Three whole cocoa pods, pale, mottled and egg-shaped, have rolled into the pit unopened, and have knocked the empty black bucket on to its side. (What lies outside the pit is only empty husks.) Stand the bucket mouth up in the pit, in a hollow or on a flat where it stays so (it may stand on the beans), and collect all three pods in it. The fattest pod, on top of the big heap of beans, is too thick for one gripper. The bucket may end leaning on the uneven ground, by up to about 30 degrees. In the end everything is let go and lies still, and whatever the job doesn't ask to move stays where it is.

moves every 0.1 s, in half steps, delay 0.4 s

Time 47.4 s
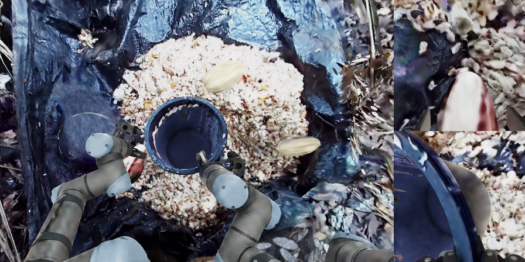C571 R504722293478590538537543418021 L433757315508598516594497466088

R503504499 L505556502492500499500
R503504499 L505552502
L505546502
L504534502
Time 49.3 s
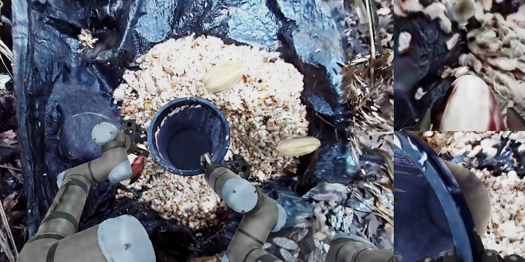C571 R506723293475589539535546418021 L434769316511599503594490467088

L504512502
L504512502
L504512502
L504512502
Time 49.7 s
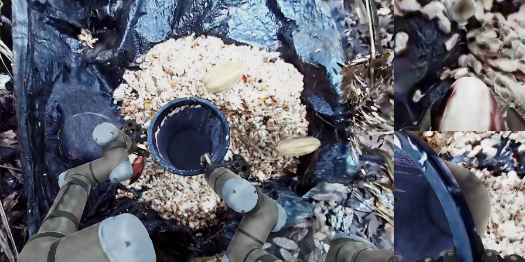C571 R506723293475589539535546418020 L435771316511599503594490467088

L503510499
L502508496
L501506494
L498506490
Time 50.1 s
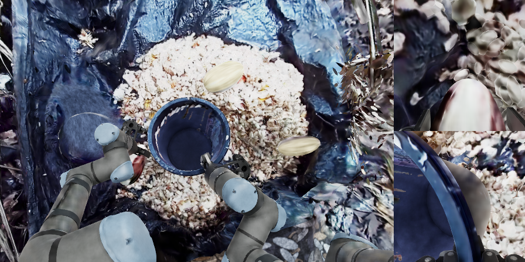C571 R506723293475589539535546418020 L435772316511599503594490467088

L497506488
L497504488
L495504487
L495502487
